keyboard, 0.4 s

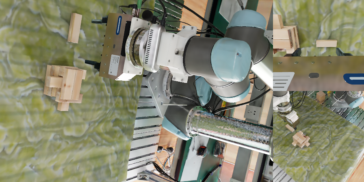R 529 553 -126, 0 100 0, 29 0 96, 90. Camera 640, 75 59 -32, 62 -79 0

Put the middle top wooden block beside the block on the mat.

> a22 r33 s47 e1
